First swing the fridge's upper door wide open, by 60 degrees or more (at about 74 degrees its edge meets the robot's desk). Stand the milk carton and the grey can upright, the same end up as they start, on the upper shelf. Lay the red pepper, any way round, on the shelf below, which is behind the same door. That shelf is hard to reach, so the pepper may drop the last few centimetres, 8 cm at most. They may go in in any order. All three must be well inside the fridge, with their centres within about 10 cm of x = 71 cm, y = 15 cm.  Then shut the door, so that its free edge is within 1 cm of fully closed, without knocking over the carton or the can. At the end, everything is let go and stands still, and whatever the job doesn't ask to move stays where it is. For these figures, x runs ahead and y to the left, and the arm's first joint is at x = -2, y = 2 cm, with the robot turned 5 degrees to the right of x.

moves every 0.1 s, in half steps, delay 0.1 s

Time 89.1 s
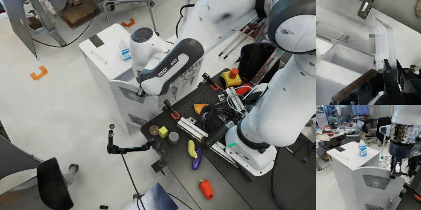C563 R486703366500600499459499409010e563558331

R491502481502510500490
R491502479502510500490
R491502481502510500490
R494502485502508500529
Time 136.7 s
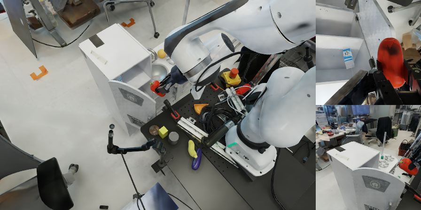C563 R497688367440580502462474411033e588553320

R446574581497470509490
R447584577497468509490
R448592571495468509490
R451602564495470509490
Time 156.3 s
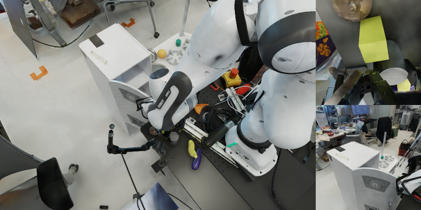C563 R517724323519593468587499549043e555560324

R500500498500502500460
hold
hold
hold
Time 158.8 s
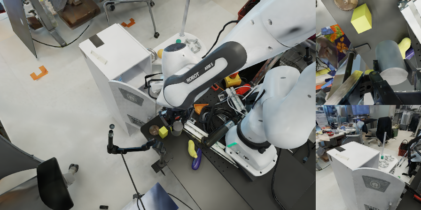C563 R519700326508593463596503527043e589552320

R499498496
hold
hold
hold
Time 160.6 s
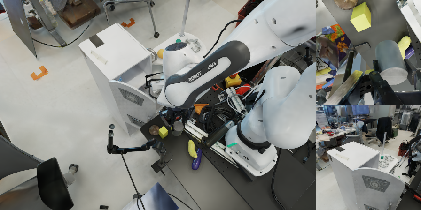C563 R519700327507592462597502523043e591552320

R492468568494550511490
R488464569494554513490
R488464563494554515490
R487466561495556517490
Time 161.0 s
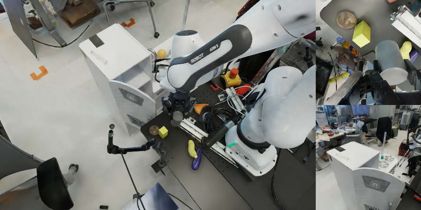C563 R518697338494591460600506498043e594553321

R489472560497556517490
R487478561497556517490
R487484561496556515490
R483490561496556515490
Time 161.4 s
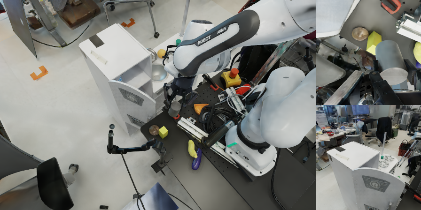C563 R516694347478589461595511472043e598553321

R482496564498556514490
R478506566498554514490
R476514568496554513490
R473526571496552511490
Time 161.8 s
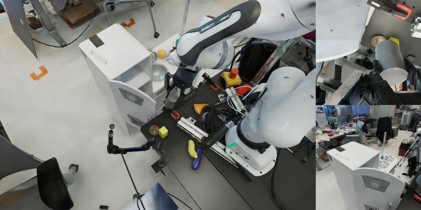C563 R513693356461586467583516446043e597553323

R469534576497552509490
R462542583499550506490
R459550587499550504490
R458558592498548502490
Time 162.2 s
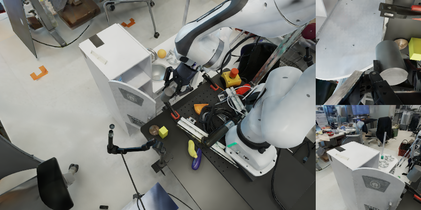C563 R508696365448582475563517425043e589553327

R456564596500546500490
R468556578502534498490
R465558574502532498490
R461560573500534498490
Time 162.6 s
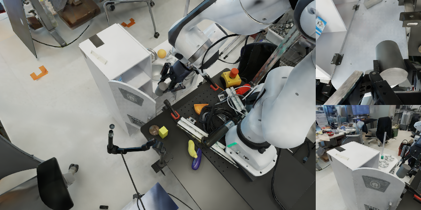C563 R503703375444581485546516412043e574555332

R463552562498530500490
R457560561498530498490
R451566560498532498490
R452564554498532498490
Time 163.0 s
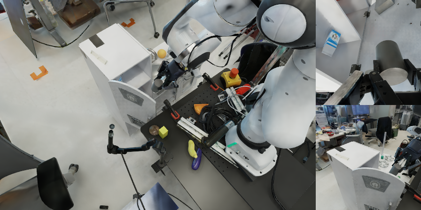C563 R497709384441581493530513405043e562560335

R447572549495532497490
R442576545495532497490
R440578544495532497490
R436582542493534495490
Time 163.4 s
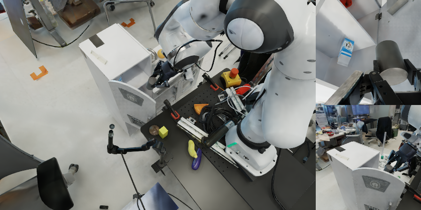C563 R490717391441581501514511402043e549566338

R436584542493536495490
R439582540495534493490e403578501
R442582543495540493490e407582498
R445584549495544493490
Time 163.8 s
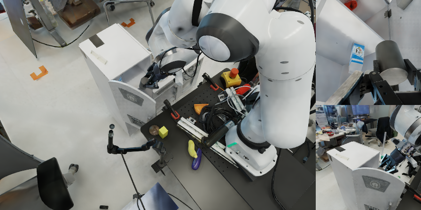C563 R480726396441581507498507400043e538575339

R460568543497536494490
R465566550497540496490
R468562554497546496490
R467560560498552498490
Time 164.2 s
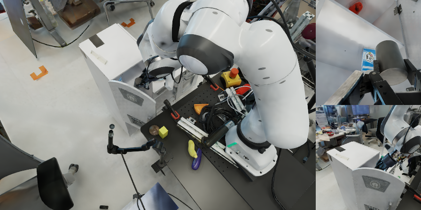C563 R473733403443581516479504402043e529584339

R466560556498554498490
R468562552496554501490
R473562547496550501490
R485552533498538498490e457568486
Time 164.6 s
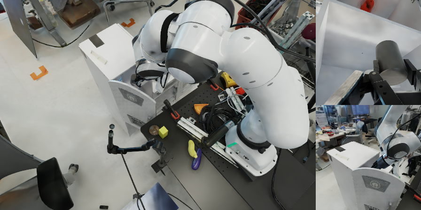C563 R466738411446579529455501411043e523593339

R492550530497532496490e461566482
R496544527499530496490
R499538522499526496490
R501538520499524496490
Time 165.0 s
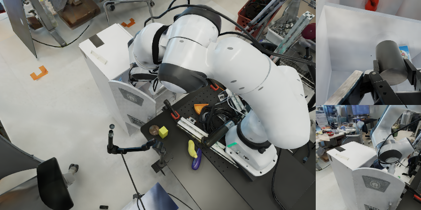C563 R463742415449579534444499417043e518600337

R505538517499520496490e472552476
R509536517501518496490e473552472
R510534513501516496490
R509536505501514494490
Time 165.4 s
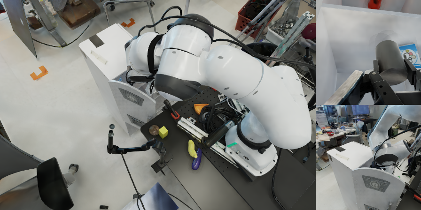C563 R462745418450578538438498422043e515605335

R513536504501512494490
R515534506501512494490e482544474
R517528507501510496490e484536476
R517524503501508494490
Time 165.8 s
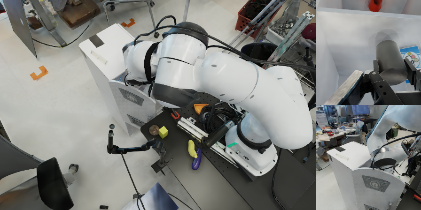C563 R461747419452578540435499424043e513609332

R516522498499504496490
R516520498499504496490
R518518499499504496490
R518516501
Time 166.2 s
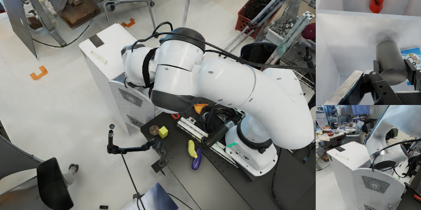C563 R461748418452578540435499424043e512611330

R516514500
R512510500
R508504499
R502500500
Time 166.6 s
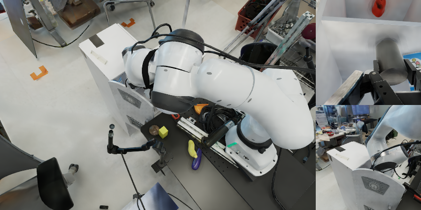C563 R463750418454579540434500425043e512612330

hold
hold
hold
hold
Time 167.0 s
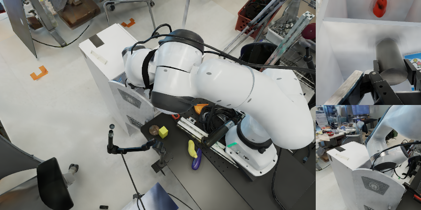C563 R463750419454579541433500425043e512612330

hold
hold
R500500498500500500515
R500500498500500500515
R500500498500500500515
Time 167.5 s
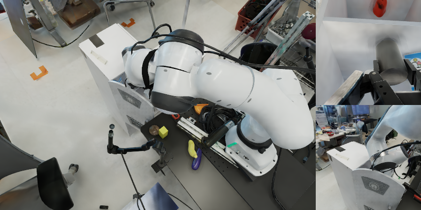C563 R463750419454579541433500426048e512612330

R500500498500498500510
hold
hold
hold
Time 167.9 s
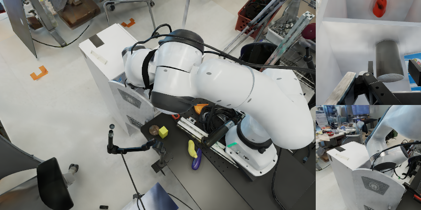C563 R463750418454579541433500425058e512612330

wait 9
R516486485498500498500
R530474471
R553450449493500495500
R570430430491498495500
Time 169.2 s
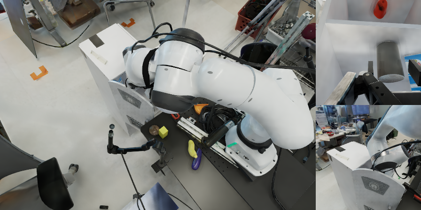C563 R466749417455580541433500426058e514608329

R581408412489498494500e545378438
R590394401487496492500e561364438
R589380399482494491500
R588372399480494491500
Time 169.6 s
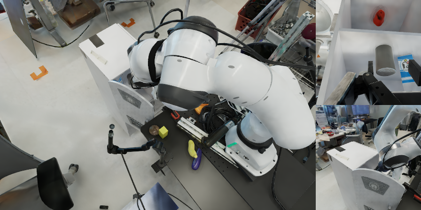C563 R476738406458584536435500424058e520594326

R574366414478496491500
R559360424476496492500
R537378440476496492500
R520394456481496495500
